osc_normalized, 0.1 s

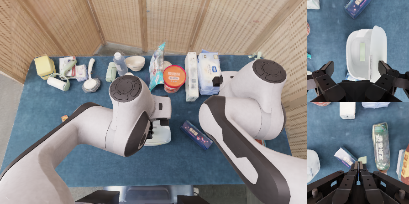R 454 -248 207, 1 0 -100, 5 -100 0, 1. L 405 3 201, 3 -15 -99, -100 -5 -2, 85. Camera 253 -11 839, 34 1 -94, 6 -100 1

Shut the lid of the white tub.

[0.000, 0.000, 0.000, 0.000, 0.000, 0.000, 1.00, 0.057, 0.003, -0.067, 0.000, 0.000, 0.000, -1.00]
